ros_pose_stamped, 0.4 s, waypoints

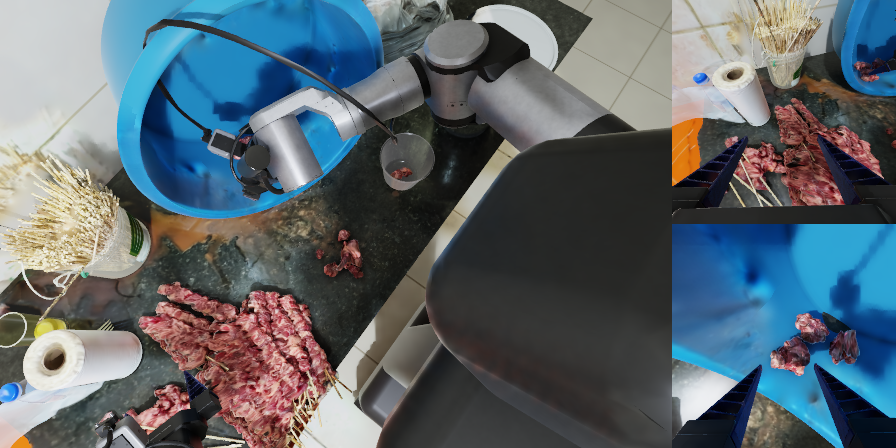R 524 -82 102, 50 4 -87, 29 -95 12, 77. L 342 329 208, 79 -19 -58, -26 -97 -4, 103. Camera 169 80 874, 18 -21 -96, -79 -62 -1
right_pose: {position: {x: 0.5240, y: -0.0819, z: 0.1024}, orientation: {x: 0.953, y: 0.160, z: 0.258, w: 0.022}}
right_gripper: {position: 0.0767}
left_pose: {position: {x: 0.3416, y: 0.3293, z: 0.2078}, orientation: {x: 0.880, y: -0.124, z: 0.456, w: 0.041}}
left_gripper: {position: 0.1034}

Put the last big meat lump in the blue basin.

right_pose: {position: {x: 0.4634, y: -0.0497, z: 0.0956}, orientation: {x: 0.924, y: 0.320, z: 0.207, w: 0.017}}
right_gripper: {position: 0.0777}
